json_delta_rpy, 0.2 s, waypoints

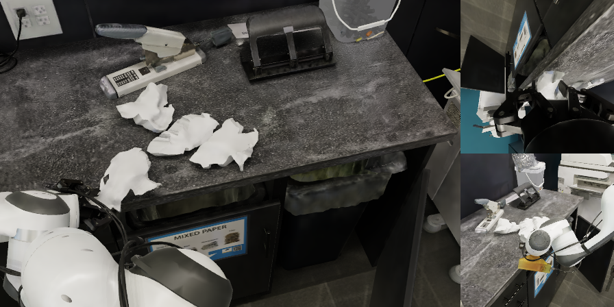R 680 127 58, 26 -67 -70, 97 19 17, 57. Camera -7 204 1036, 53 -31 -79, -51 -86 0

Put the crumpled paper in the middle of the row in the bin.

{"arm": {"position": {"x": 0.0, "y": -19.3, "z": 9.6}, "rotation": {"roll": 0.3, "pitch": 0.7, "yaw": -1.0}, "grip": 0.19}}
